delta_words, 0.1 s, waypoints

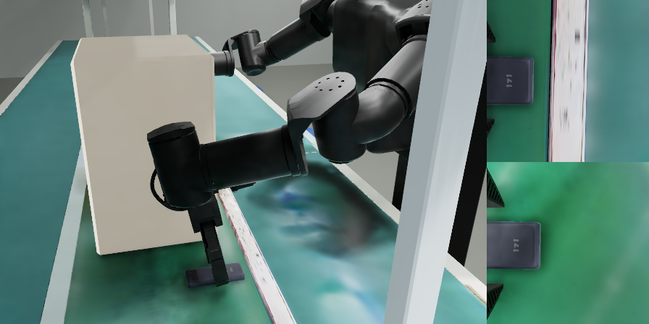R -318 553 1464, -8 99 -7, -69 0 72, 75. L -49 555 764, 17 98 4, 25 0 -97, 74. Camera 566, 0 38 92, 100 0 0

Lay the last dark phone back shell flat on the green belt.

R right 0 tipaway 0 open 1 L up 1 tipaway 0 open 1
